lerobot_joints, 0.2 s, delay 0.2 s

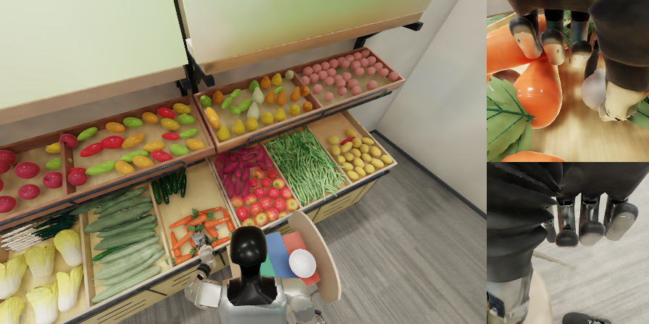R joints 0 -12 -14 47 -4 -1 -5, -48 -278 147, 27 54 -80, -2 83 56, 72, tips -17 -65 142, -16 -158 135, 5 -90 98, 16 -92 90, 31 -99 81. L joints -42 36 -29 25 37 44 14, 298 266 250, 14 8 -99, 85 51 16, 35, tips -16 83 137, -16 131 134, -3 95 93, 11 100 86, 25 101 78. Camera -73 7 1411, 63 1 -78, -3 -100 -3
{"right_j1.pos": 0.1, "right_j2.pos": -12.4, "right_j3.pos": -13.9, "right_j4.pos": 47.4, "right_j5.pos": -3.9, "right_j6.pos": -1.3, "right_j7.pos": -5.5, "right_grip.pos": 100, "right_thumb_x.pos": -16.7, "right_thumb_y.pos": -65.0, "right_thumb_z.pos": 142.1, "right_index_x.pos": -16.3, "right_index_y.pos": -158.0, "right_index_z.pos": 135.3, "right_middle_x.pos": 4.6, "right_middle_y.pos": -90.3, "right_middle_z.pos": 98.5, "right_ring_x.pos": 16.3, "right_ring_y.pos": -92.1, "right_ring_z.pos": 90.1, "right_little_x.pos": 31.3, "right_little_y.pos": -98.5, "right_little_z.pos": 80.6, "left_j1.pos": -42.0, "left_j2.pos": 35.6, "left_j3.pos": -29.0, "left_j4.pos": 25.1, "left_j5.pos": 37.4, "left_j6.pos": 43.6, "left_j7.pos": 13.9, "left_grip.pos": 48, "left_thumb_x.pos": -16.1, "left_thumb_y.pos": 83.0, "left_thumb_z.pos": 137.4, "left_index_x.pos": -16.0, "left_index_y.pos": 131.2, "left_index_z.pos": 133.5, "left_middle_x.pos": -3.0, "left_middle_y.pos": 95.3, "left_middle_z.pos": 93.0, "left_ring_x.pos": 11.0, "left_ring_y.pos": 99.6, "left_ring_z.pos": 86.4, "left_little_x.pos": 25.4, "left_little_y.pos": 100.9, "left_little_z.pos": 77.9}

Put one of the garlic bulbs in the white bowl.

{"right_j1.pos": 0.1, "right_j2.pos": -12.4, "right_j3.pos": -13.9, "right_j4.pos": 47.4, "right_j5.pos": -3.9, "right_j6.pos": -1.3, "right_j7.pos": -5.5, "right_grip.pos": 100, "right_thumb_x.pos": -16.7, "right_thumb_y.pos": -65.0, "right_thumb_z.pos": 142.1, "right_index_x.pos": -16.3, "right_index_y.pos": -157.9, "right_index_z.pos": 135.3, "right_middle_x.pos": 4.6, "right_middle_y.pos": -90.3, "right_middle_z.pos": 98.5, "right_ring_x.pos": 16.3, "right_ring_y.pos": -92.1, "right_ring_z.pos": 90.1, "right_little_x.pos": 31.3, "right_little_y.pos": -98.5, "right_little_z.pos": 80.6, "left_j1.pos": -38.2, "left_j2.pos": 40.8, "left_j3.pos": -29.6, "left_j4.pos": 10.7, "left_j5.pos": 39.1, "left_j6.pos": 50.3, "left_j7.pos": 6.7, "left_grip.pos": 0, "left_thumb_x.pos": -16.2, "left_thumb_y.pos": 82.8, "left_thumb_z.pos": 137.4, "left_index_x.pos": -15.9, "left_index_y.pos": 131.0, "left_index_z.pos": 133.5, "left_middle_x.pos": -3.0, "left_middle_y.pos": 95.3, "left_middle_z.pos": 93.0, "left_ring_x.pos": 11.0, "left_ring_y.pos": 99.6, "left_ring_z.pos": 86.4, "left_little_x.pos": 25.4, "left_little_y.pos": 100.9, "left_little_z.pos": 77.9}
